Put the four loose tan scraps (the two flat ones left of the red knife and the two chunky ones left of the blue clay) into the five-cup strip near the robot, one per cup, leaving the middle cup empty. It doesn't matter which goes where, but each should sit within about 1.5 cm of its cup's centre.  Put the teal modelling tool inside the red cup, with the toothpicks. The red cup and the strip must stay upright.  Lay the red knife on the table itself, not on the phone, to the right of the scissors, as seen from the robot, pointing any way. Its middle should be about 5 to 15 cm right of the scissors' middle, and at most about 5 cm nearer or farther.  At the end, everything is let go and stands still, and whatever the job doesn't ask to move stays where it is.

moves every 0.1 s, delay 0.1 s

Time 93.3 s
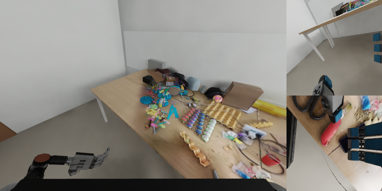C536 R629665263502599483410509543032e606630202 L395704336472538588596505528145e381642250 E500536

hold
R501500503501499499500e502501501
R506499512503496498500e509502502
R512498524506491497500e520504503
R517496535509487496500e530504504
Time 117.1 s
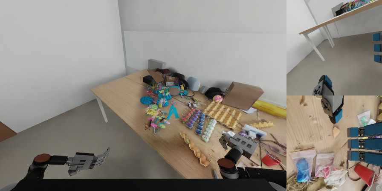C535 R659671332508599493400508504030e661616268 L395704337472538588596505528145e381642250 E500536

R501506498499499498500e498506493
R502506498e497506493
R502506497499500499500
R501504498
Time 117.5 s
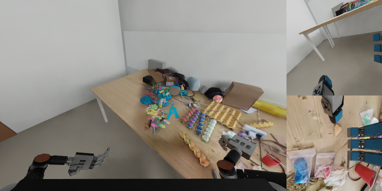C535 R660674332510599491401510503030e660618266 L395704337472538588596505528145e381642250 E500536

R501504498499500499500
R501503498499499499500
R501503499499499499500
R501503499
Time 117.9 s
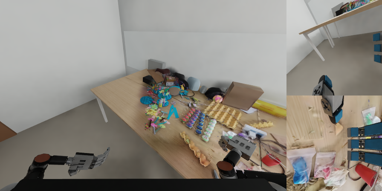C535 R660675331512599490401512502030e660618266 L395704337472538588596505528145e381642250 E500536

R500503498499500499500
R501502498
R501502500
R500502500e497504495
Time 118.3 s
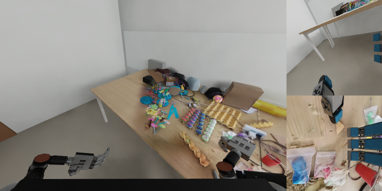C535 R661676331513599489401513502030e660619266 L395704337472538588596505528145e381642250 E500536

R499503500e497505494
R500503499
R500502499
R500502500
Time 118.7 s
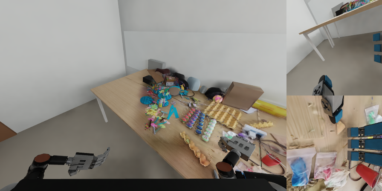C535 R660677330513599489401513502030e659620265 L395704337472538588596505528145e381642250 E500536

R500503500
hold
hold
R500502500
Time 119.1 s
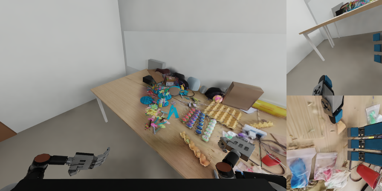C535 R661678331513599489401513502030e659620265 L395704337472538588596505528145e381642250 E500536

hold
hold
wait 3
R500501499
hold
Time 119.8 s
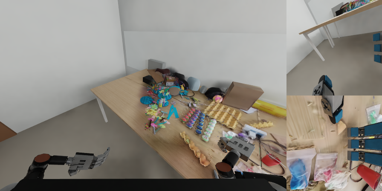C535 R660679331512599489401513502030e658620264 L395704336472538588596505528145e381642250 E500536

hold
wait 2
R500501499503500504500
R501500499506500509500
R501500499503500505500
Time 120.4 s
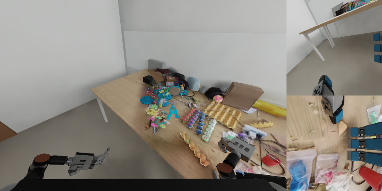C535 R660679330508599493400508502030e659620263 L395704337472538588596505528145e381642250 E500536

hold
R502501501500500500490
R503502502500500500490
R502503501
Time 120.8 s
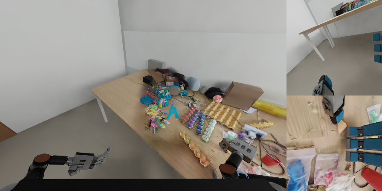C535 R661679330505600494400505502019e661620262 L395704337472538588596505528145e381642250 E500536

R501503500
R500500500
R500500500
R500496501
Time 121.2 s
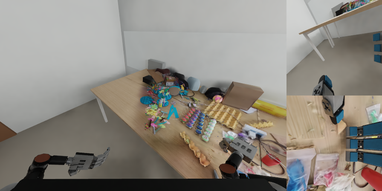C535 R661679330505600494400505502019e661619262 L395704337472538588596505528145e381642250 E500536

R500495501
R500498501
R500501500501500501500
R501502501
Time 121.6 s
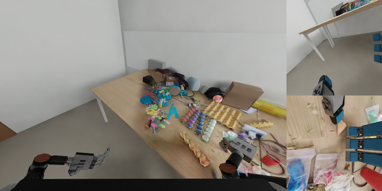C535 R661678331505600494400505502019e661619262 L395704336472538588596505528145e381642250 E500536

R502502501
R501501500
hold
R500501500
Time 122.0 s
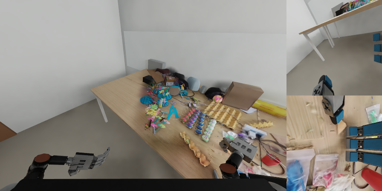C535 R661679331504600495400504502019e661619262 L395704337472538588596505528145e381642250 E500536

hold
hold
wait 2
R500501500501500500493
R500501500501500500493
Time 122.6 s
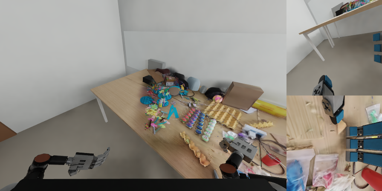C535 R661679331504600495400504502017e661619262 L395704337472538588596505528145e381642250 E500536

hold
hold
hold
hold
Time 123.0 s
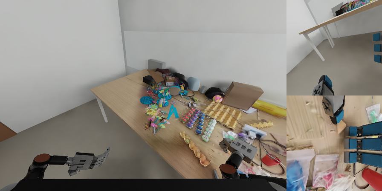C535 R661680331504600496400504502014e661619261 L395704337472538588596505528145e381642250 E500536

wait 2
R500494500
R500488500
R500488501
R500488501
R500487500
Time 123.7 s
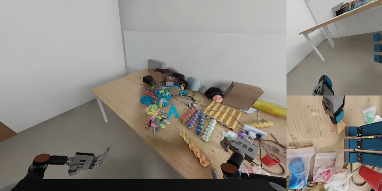C535 R661676331504600496400504502013e663618262 L395704336472538588596505528145e381642250 E500536

R500486500
R500486501
R501486501
R501485501
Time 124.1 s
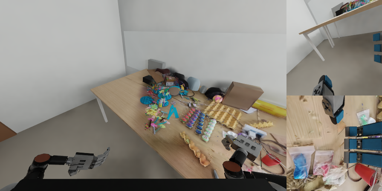C535 R661670331504600496400504502013e664617262 L395704336472538588596505528145e381642250 E500536

R500485501e501501495
R500487500e500503493
R500494499
hold
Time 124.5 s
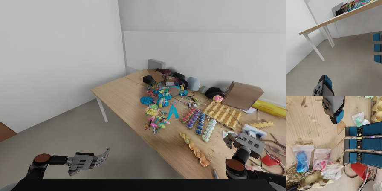C535 R661664331504600496400505502013e665617260 L395704336472538588596505528145e381642250 E500536

hold
hold
R494500499499499500500
R488500497499498499500
R486500496499498499500
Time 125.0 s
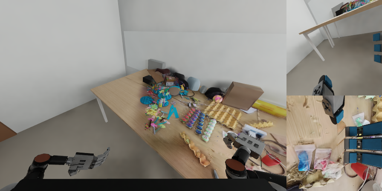C535 R660664330505600495400505501013e664617260 L395704336472538588596505528145e381642250 E500536

R486501496499498500500
R487501497499497500500e492510493
R487500496499497499500e490511491
R488501496
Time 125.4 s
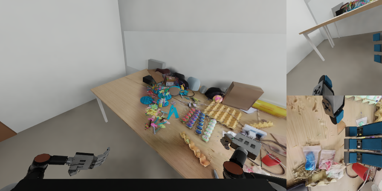C535 R654664329506600494400506497013e661620260 L395704337472538588596505528145e381642250 E500536

R488501497499498500500
R487501497
R487501496499498499500e490509494
R486500496499497499500e489510492
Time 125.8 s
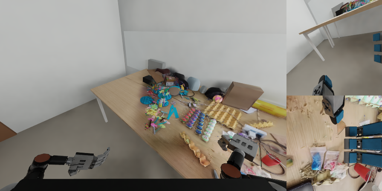C535 R649664327507599493400507495013e658623259 L395704336472538588596505528145e381642250 E500536

R486501495499498500500
R486501496499498500500
R488501497499498499500
R488500497499498499500e490508492
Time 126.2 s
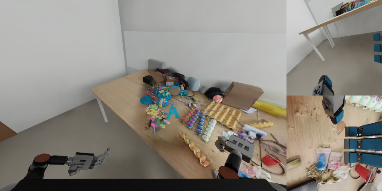C535 R643665325509599491401508491013e654626258 L395704336472538588596505528145e381642250 E500536

R487500497499497500500e489509489
R487502495499498500500
R487501496499498499500
R486500497499497499500
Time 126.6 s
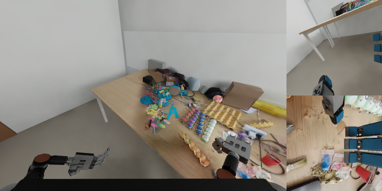C535 R638665324510599490401509487013e650629255 L395704336472538588596505528145e381642250 E500536

R486500496e489507492
R488500497500498500500e489508490
R488501496499498500500
R488501496499498499500
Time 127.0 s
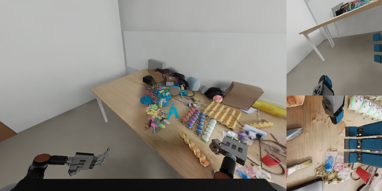C536 R632665322512599490402510484013e646631254 L395704336472538588596505528145e381642250 E500536

R487501496499497499500
R486500496499497500500e489506492
R486500496499498500500e487507490
R487502496499498499500
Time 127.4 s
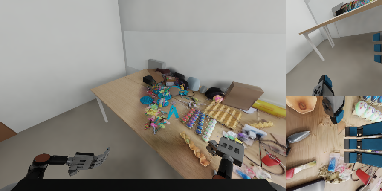C536 R627665321513598489403511480014e643633252 L395704337472538588596505528145e381642250 E500536

R488501497
R488500496499498500500
R487500496498498500500
R487500497499498499500e488505492
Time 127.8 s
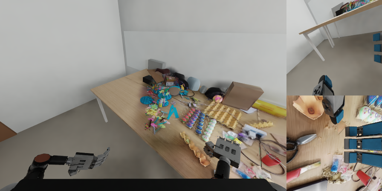C536 R621665319515598487403511477013e639635251 L395704336472538588596505528145e381642250 E500536

R486500497499497499500e487505490
R487502495
R488501496499498500500
R489500497
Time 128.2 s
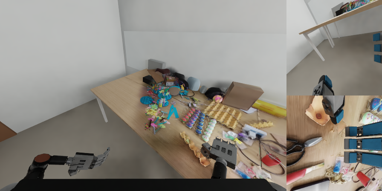C535 R616665318516598486404512474014e634636249 L395704336472538588596505528145e381642250 E500536

R493500498
R494500498500498499500
R492500498e493503492
R492500498499499500500e491503491
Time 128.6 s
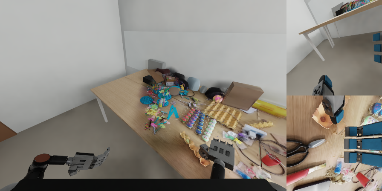C536 R612665317517598486405513471014e632637249 L395704336472538588596505528145e381642250 E500536

R493501497
R493500498500499500500
R494500499500498499500
R495500499
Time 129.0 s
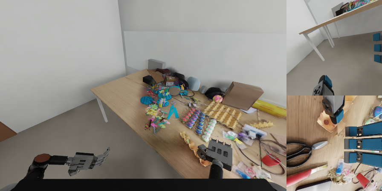C536 R609665316518597486406513470014e629638247 L395704336472538588596505528145e381642250 E500536

R495500498
R496500499499499500500
R496501499
R496500499e495501494
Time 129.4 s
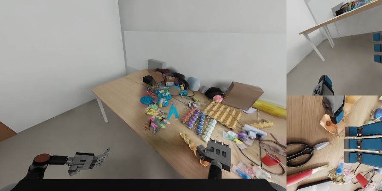C536 R608665315519597485406513468014e628638247 L395704336472538588596505528145e381642250 E500536

R497500499e496501494
R497501499
R497500499500499500500
R498500499
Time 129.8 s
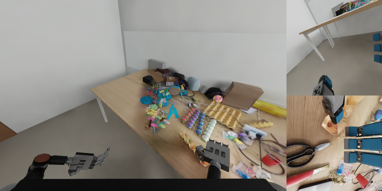C536 R606665315519597485406513468014e626638246 L395704336472538588596505528145e381642250 E500536

R498500499
R498500500
R498500500499499499500
R497500499
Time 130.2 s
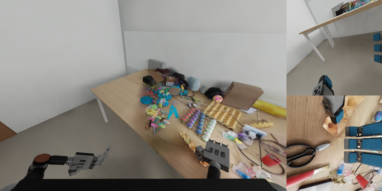C536 R605665315519597485407513467014e626638246 L395704336472538588596505528145e381642250 E500536

R497500499
R498500500
R498500500
R497500499
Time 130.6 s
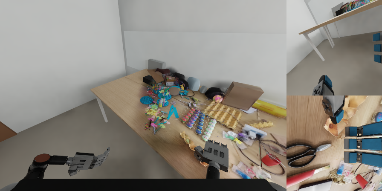C536 R604666314520597485407514466014e625639246 L395704336472538588596505528145e381642250 E500536

Re498501495
Re499501495
hold
hold
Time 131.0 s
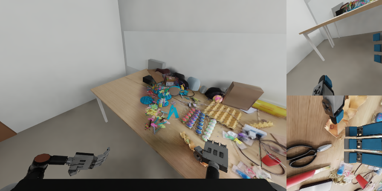C536 R604665314520597485407514466014e624639245 L395704336472538588596505528145e381642250 E500536

hold
R501503501
R501506501
R501506500
R500504499
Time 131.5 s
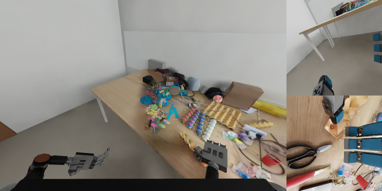C536 R604667315520597485407514466014e625639245 L395704336472538588596505528145e381642250 E500536

hold
hold
R500500500500499500512
R500500500500499500512
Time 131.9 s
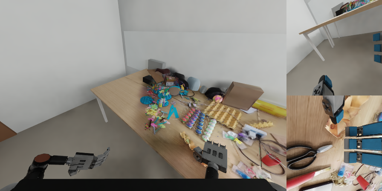C536 R604668314520597485407514466015e625639244 L395704336472538588596505528145e381642250 E500536

R500500500500500500505
hold
hold
hold
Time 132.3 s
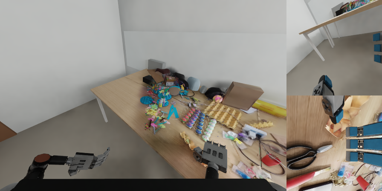C536 R604668314520597485407514466021e625639244 L395704336472538588596505528145e381642250 E500536

R500494500
R500488500
R500486501
R500489501500500500521
R500492500500500500521
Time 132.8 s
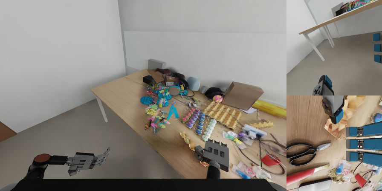C536 R604663314520597485407514466027e625639245 L395704336472538588596505528145e381642250 E500536

R500496500500500501510
hold
hold
hold
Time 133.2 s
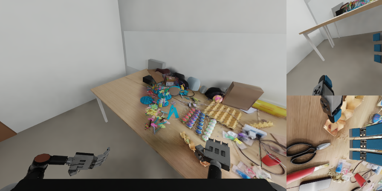C536 R604662314519597485407513466041e624639245 L395704336472538588596505528145e381642250 E500536

hold
R492496499500497501500e497501495
R474484495500489504500e492502483
R461467490501483508500e486502468
R464450488504482508500e482500459
R479440490507486506500e482497457
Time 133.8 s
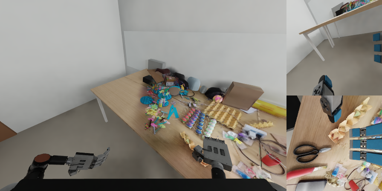C536 R592651312516598490415508449042e620638235 L395704336472538588596505528145e381642250 E500536

R496444492508492503500e484495463
R505464495506497501500e491496476
R505486496e497505503 L500497500e500505499
R503502496e512521541 Le500510498
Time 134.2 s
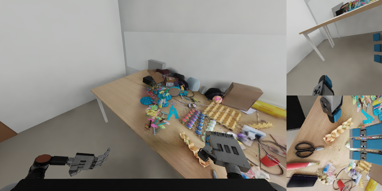C535 R590633309513599502421511439043e613634212 L395706334471538588596505529145e381642248 E500536

Re519527554 L500503500e500510498
Re518527554 L500503500e500510498
Re518527553 Le500510498
Re518527553 Le500510498
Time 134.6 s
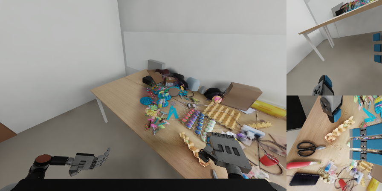C535 R590634309513599501421511440043e612633210 L394707334471538588596505529145e381642248 E500536

Re518527553 Le500510498
Re518527553 Le500510498
Re518527553 Le500510497
Re518527553 Le500510497
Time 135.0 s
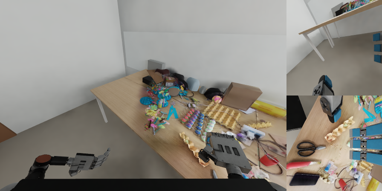C535 R590634309513599501421511440043e612633210 L394707334471538588596505529145e381642248 E500536

Re518527553 Le500510497
Re518527553 Le500510497
Re518527553 Le500510497
Re518527553 Le500510497
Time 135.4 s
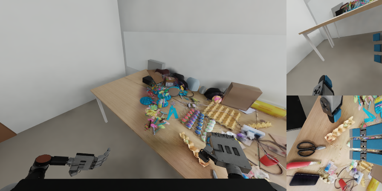C535 R590634309513599501421511440043e612633210 L394707334471538588596505529145e381642248 E500536

Re518527553 Le500510497
Re518527553 Le500510497
Re518527553 Le500510497
Re518527553 Le500510497
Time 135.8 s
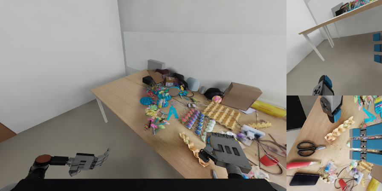C535 R590634309513599501421511440043e612633210 L394707334471538588596505529145e381642248 E500536

done
